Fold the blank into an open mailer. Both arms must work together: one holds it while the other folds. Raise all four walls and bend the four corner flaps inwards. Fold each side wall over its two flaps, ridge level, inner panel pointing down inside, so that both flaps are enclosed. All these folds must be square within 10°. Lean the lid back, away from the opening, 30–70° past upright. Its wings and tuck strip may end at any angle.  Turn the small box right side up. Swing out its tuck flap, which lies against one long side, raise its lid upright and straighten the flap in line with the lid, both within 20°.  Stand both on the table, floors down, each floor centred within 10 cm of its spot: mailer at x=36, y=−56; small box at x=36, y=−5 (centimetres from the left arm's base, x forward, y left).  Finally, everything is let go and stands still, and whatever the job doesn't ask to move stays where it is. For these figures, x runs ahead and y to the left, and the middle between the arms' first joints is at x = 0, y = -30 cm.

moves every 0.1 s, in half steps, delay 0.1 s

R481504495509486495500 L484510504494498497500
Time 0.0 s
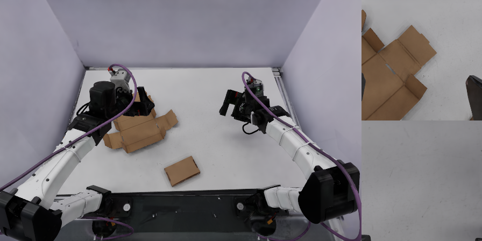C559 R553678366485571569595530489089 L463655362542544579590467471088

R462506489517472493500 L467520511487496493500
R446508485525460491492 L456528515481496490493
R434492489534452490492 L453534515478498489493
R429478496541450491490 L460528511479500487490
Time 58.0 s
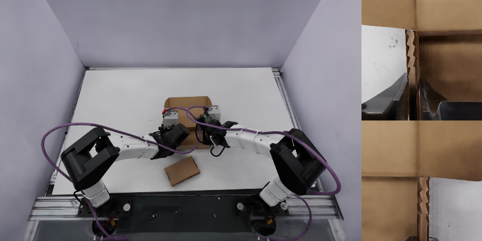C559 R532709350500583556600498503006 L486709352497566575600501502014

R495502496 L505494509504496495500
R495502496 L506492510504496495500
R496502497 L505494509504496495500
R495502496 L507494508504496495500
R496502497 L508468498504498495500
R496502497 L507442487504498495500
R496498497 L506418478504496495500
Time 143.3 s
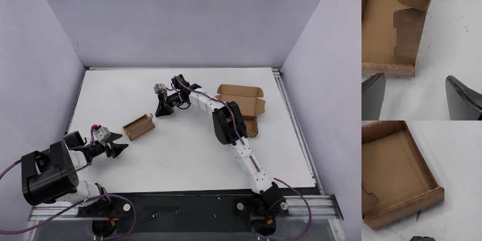C559 R470708382411540477480512597000 L436700345575520563565498424052

R529364527522508511500 L464450522521488513500
R541372528520512507500 L465446519518488513500
R566380525514516501500 L460436515516484512500
R587372529513522499500 L456418515519480514500
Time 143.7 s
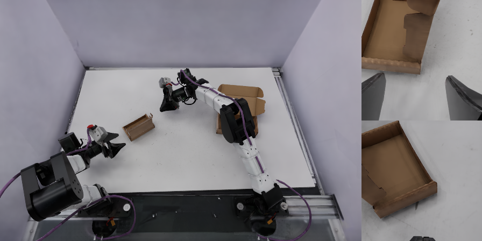C559 R475700383411541481484510598000 L433696344571520568569498428052

R571370534516518505500 L464428518519486514500
R575364536518520504500 L466428517518488513500
R545386523516512505500 L470446519515492510500
R525410509514506504500 L470450524517492514500
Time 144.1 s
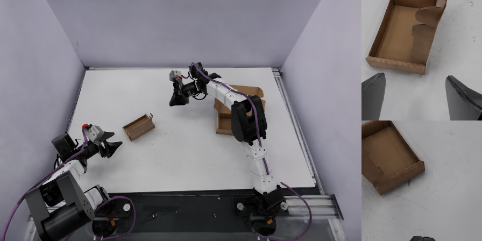C559 R486692388410543491494508599000 L432691343567520572573499432052

R508422502512502505500 L473454526519496514500
R504426500513500507500 L474458528520496516500
R504424503513500507500 L474456528523498517500
R502424503514500508500 L473456529523498517500
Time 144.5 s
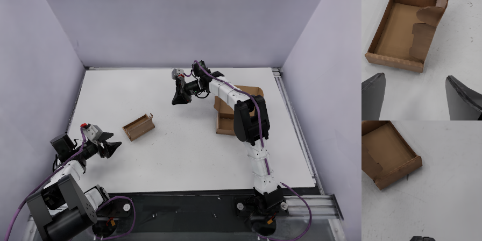C559 R488691388411545492496509599000 L431691342566521572574496433052

R502426503514500508500 L476458527523498517500
R500432504514500508500 L481470520519498514500
R500452504510500506500 L491482512515500510500
R500480504 L494492506508500507500
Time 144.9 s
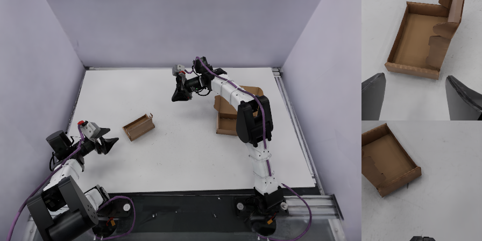C559 R488681388410543495496503600000 L428685345564518574575506434052

R498504505 L497498504
R497512504
R497512504
R497512504
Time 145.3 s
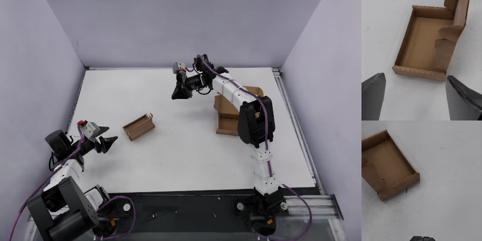C559 R488680388409542495496502600000 L428685346564517575575509434052

R497510504
R497510504
R497512504
R499512503
R497510499
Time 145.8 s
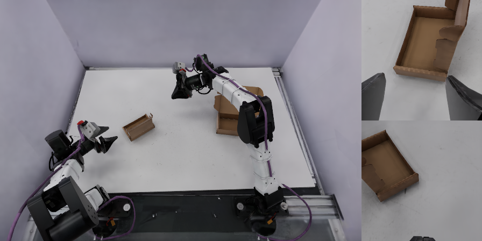C559 R488681388410542495496503600000 L428685346564518575575510434052

R497504499
hold
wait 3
R500498500500500500540
R500498500500500500540
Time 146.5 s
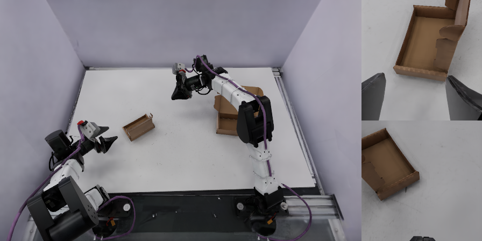C559 R488682388410542495495503600003 L428685346564518575575509434052

R500500500500500500540
R500500500500500500512
R502502499500500500509
hold
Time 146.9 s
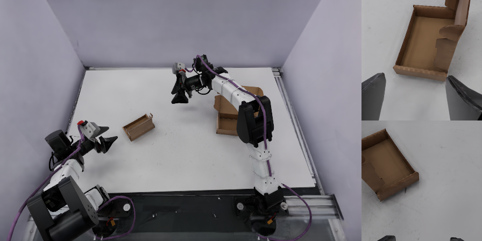C559 R487681389409542495495503600048 L428685346564518575575509434052

hold
hold
hold
hold
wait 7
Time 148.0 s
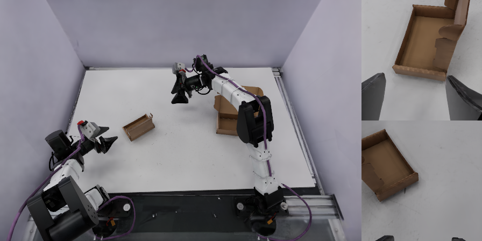C559 R487682389409542495495503600049 L428685346564518575575509434052

hold
hold
hold
hold
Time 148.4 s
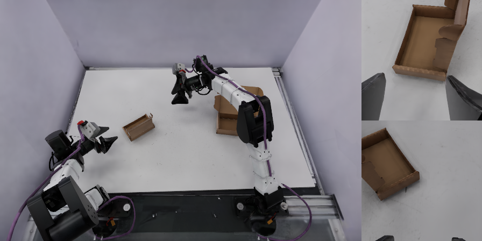C559 R487682388410542494495503600049 L428685346564518575575509434052

hold
hold
hold
hold
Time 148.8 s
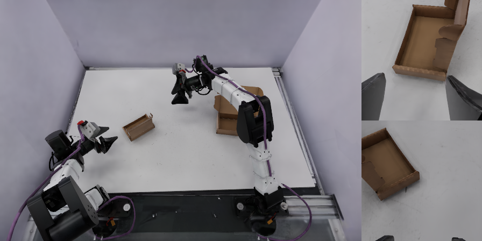C559 R487682388410542494495503600049 L428685346564518575575509434052

hold
hold
hold
hold
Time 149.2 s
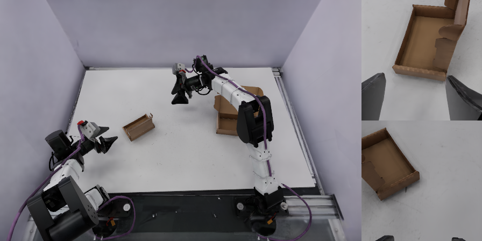C559 R487682388410542494495503600049 L428685346564518575575509434052

hold
hold
hold
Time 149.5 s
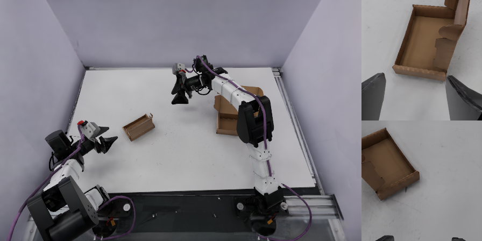C559 R487682388410542494495503600049 L428685346564518575575509434052

hold
hold
hold
hold
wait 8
done
